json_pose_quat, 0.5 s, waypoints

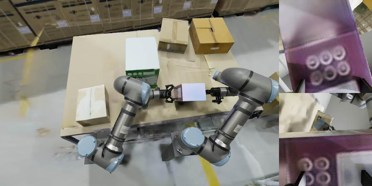R 382 -502 187, 7 100 -1, -42 4 90, 88. L 392 -340 184, 6 -99 -15, 76 -5 65, 88. Camera -160 -6 1236, 48 -2 -87, -8 -100 -3
{"right": {"position": [0.382, -0.502, 0.187], "rotation": [0.177, -0.131, 0.697, 0.682], "gripper": 0.088}, "left": {"position": [0.392, -0.340, 0.184], "rotation": [0.602, 0.679, 0.333, -0.254], "gripper": 0.088}}

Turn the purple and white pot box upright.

{"right": {"position": [0.389, -0.501, 0.169], "rotation": [0.051, -0.008, 0.708, 0.705]}, "left": {"position": [0.397, -0.339, 0.167], "rotation": [0.511, 0.642, 0.455, -0.347]}}
